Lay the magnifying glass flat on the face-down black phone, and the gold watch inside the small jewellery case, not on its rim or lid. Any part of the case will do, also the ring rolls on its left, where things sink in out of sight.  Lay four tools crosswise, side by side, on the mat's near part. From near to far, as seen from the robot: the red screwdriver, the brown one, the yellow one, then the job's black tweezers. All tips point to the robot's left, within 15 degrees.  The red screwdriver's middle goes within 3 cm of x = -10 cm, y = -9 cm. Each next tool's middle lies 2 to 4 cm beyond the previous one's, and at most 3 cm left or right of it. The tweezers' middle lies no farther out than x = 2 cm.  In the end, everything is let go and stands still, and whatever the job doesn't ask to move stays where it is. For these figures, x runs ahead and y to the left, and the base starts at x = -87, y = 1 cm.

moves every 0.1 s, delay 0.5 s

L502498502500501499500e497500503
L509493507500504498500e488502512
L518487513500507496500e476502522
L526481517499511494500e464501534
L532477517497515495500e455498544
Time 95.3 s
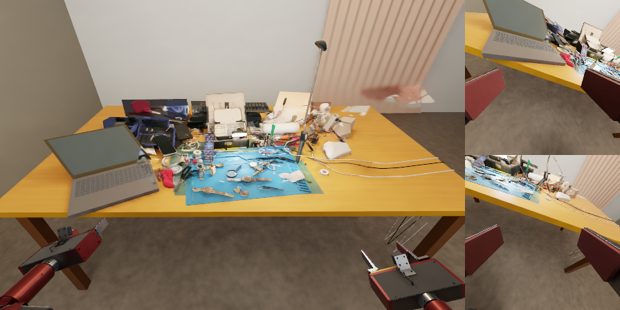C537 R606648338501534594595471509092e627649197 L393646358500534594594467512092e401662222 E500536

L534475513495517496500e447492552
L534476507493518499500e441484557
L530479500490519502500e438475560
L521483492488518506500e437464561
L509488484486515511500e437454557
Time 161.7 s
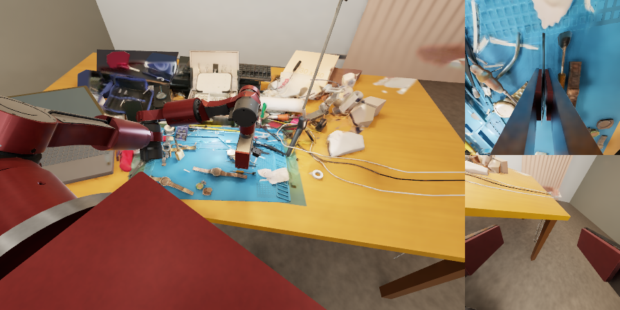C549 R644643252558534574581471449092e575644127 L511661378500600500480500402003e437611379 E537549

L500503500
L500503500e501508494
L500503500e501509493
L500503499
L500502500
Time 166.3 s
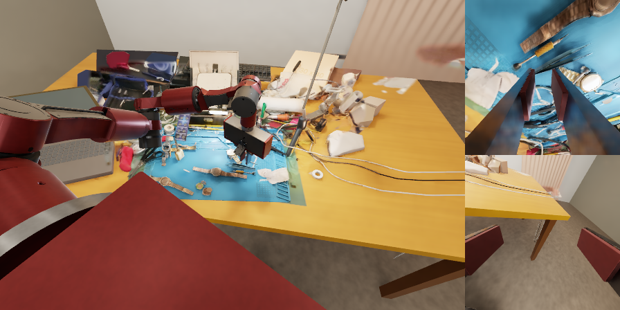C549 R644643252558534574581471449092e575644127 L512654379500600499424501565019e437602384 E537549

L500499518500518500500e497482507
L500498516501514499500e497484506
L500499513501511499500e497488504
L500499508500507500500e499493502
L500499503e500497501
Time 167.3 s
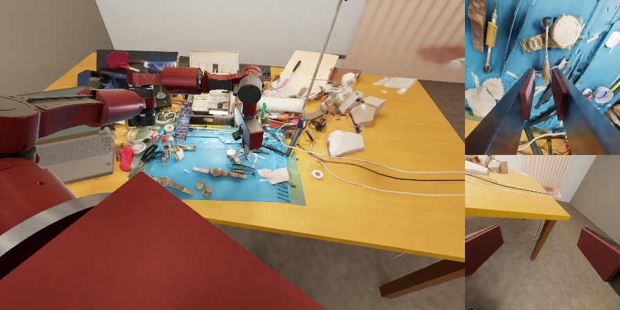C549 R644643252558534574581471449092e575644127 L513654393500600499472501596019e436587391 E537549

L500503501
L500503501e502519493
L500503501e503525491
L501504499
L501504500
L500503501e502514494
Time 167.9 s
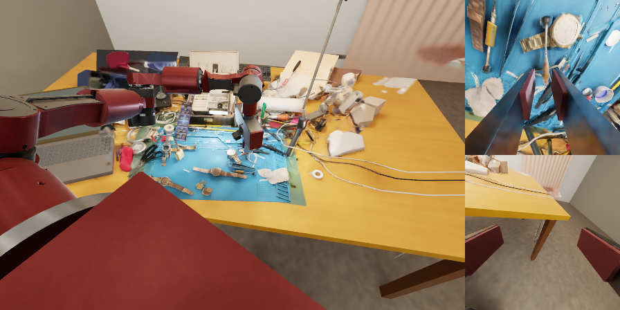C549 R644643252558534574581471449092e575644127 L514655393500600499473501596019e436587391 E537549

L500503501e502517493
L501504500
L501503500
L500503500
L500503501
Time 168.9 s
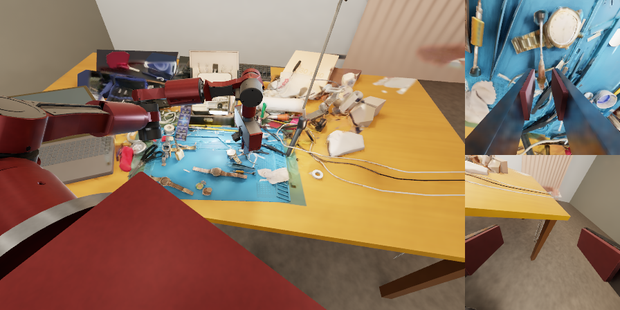C549 R644643252558534574581471449092e575644127 L513658395500600500472500596019e437598387 E537549

L500503500
L500503500
L500503500
L500503500
L500502500
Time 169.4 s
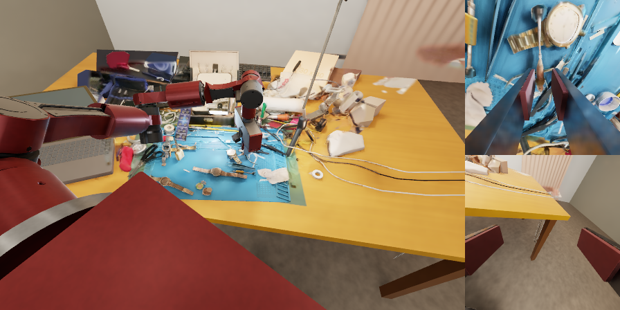C549 R644643252558534574581471449092e575644127 L513659395500600500472500596019e437600386 E537549

L501502500
L500503500
L500504500
L500503500
L500500500
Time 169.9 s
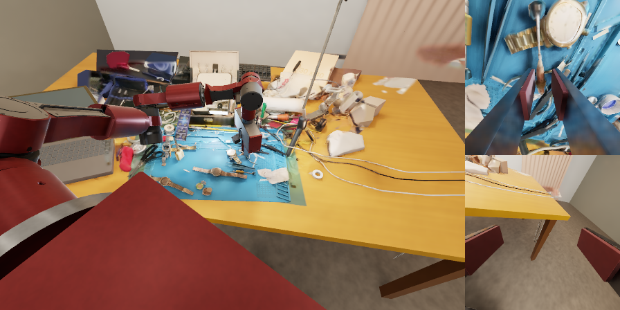C549 R644643252558534574581471449092e575644127 L513661395500600500472500596019e437601385 E537549

hold
L500500500
L500499500
hold
L500500498500498500500
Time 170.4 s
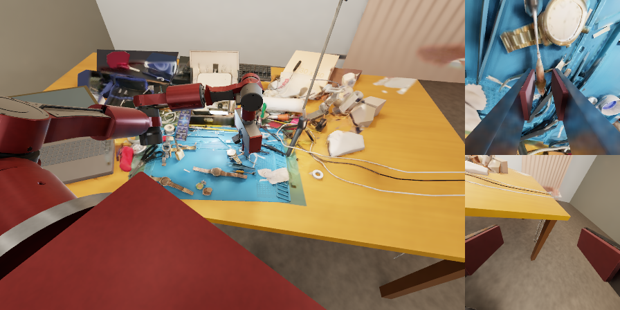C549 R644643252558534574581471449092e575644127 L514661396500600500472500596019e437601385 E537549

L500499498500496500500
L501499498500497500500
L500501499
L500503500
L500502500
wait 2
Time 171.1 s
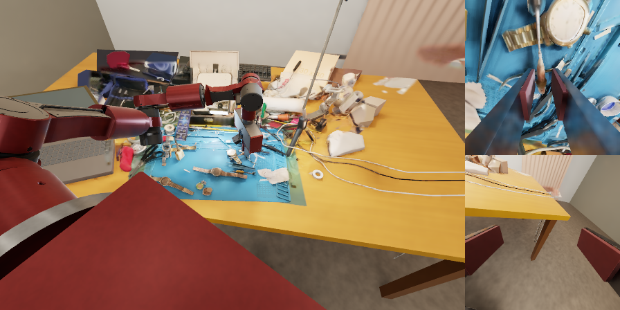C549 R644643252558534574581471449092e575644127 L514661395500600500469500595019e437601385 E537549

L500499500
L500498500
L500498500
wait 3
L500499499500500500495
L501498499500500500495
L501498499
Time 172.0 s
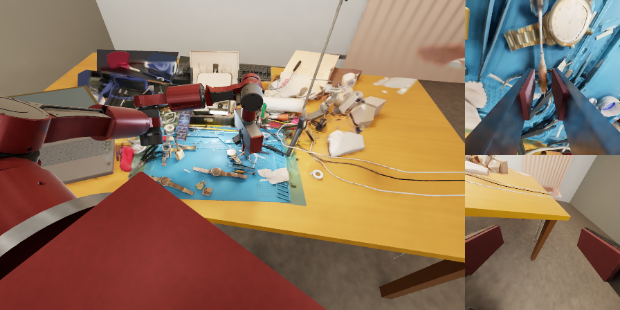C549 R644643252558534574581471449092e575644127 L514661395501600500468500595019e437601385 E537549

L500500498
hold
hold
L500501500
L500502500
hold
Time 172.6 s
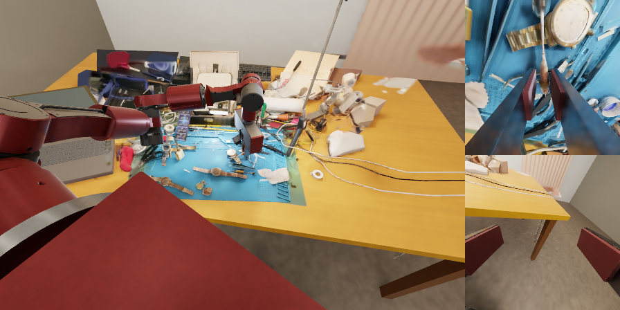C549 R644643252558534574581471449092e575644127 L514661394500600500468500595016e438601385 E537549

L500502500
L500503501
L500502500
L500500500
hold
L500500500
L499499500
hold
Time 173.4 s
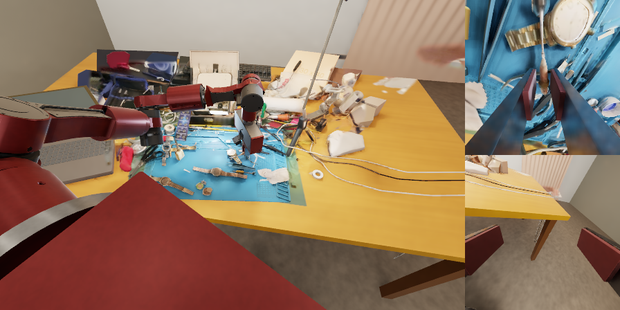C549 R644643252558534574581471449092e575644127 L514661395500600500468500595016e438602385 E537549

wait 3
L500499499
L501498498500502500500
L501498499
L501499498500502500500
L501500497500504500500
L501500497500504500500
L501500498
L500501499
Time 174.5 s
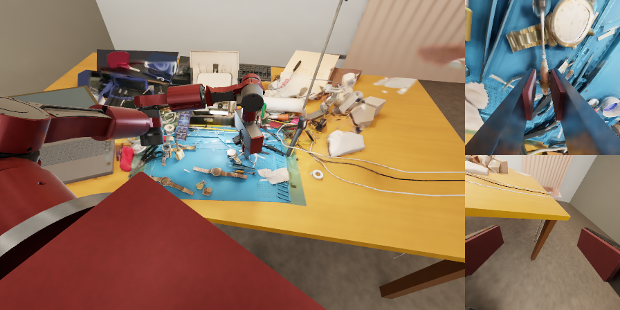C549 R644643252558534574581471449092e575644127 L514661394500600500469500595016e438601385 E537549

L500502500
L500502500
L500503500
L500503500
hold
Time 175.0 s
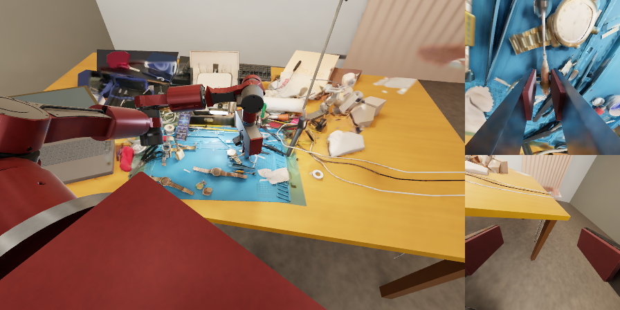C549 R644643252558534574581471449092e575644127 L514662393500600500474500596016e438601385 E537549

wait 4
L500502500
L500503501
L500502501
L500500500
hold
hold
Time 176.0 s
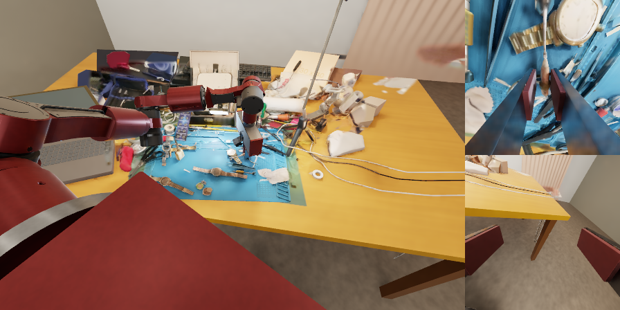C549 R644643252558534574581471449092e575644127 L514662393500600500474500597016e438602385 E537549

L499499499
L499498499
hold
L500500500500500500495
L500500500500500500495
L500500500500500500494
L500500500500500500495
L500500500500500500495
L500500500500500500495
L500500500500500500495
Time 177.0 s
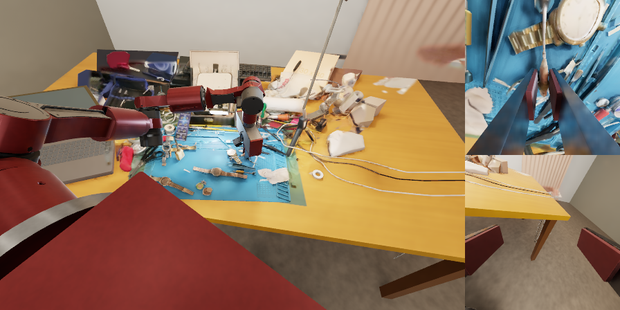C549 R644643252558534574581471449092e575644127 L514663393500600500474500597012e438602384 E537549

L500500500500500500505
hold
hold
hold
hold
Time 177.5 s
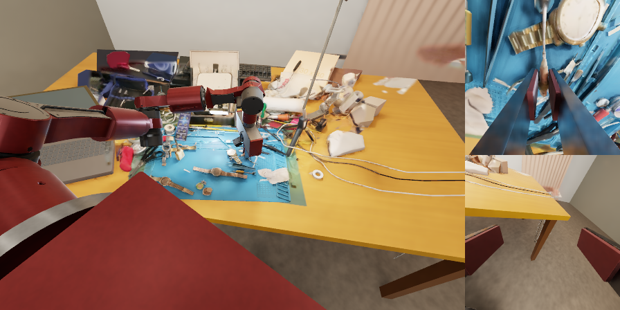C549 R644643252558534574581471449092e575644127 L514663393500600500474500597011e438602384 E537549

hold
L500498500500500500490
L500497500
L500495500
L500493500
L500487500
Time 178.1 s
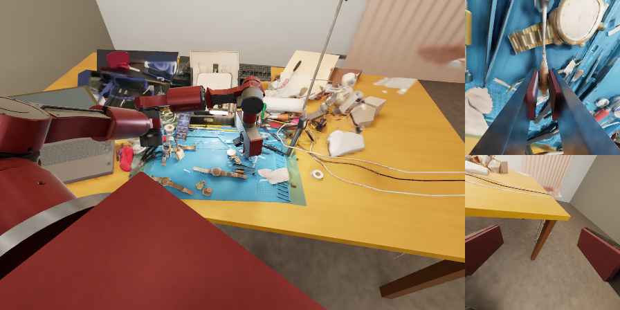C549 R644643252558534574581471449092e575644127 L514663393500600500474500597012e438602384 E537549

L500481500
L501488501500477500490
L501497501500455500490
L500500499500451500490
L500501499500451500490e508522487
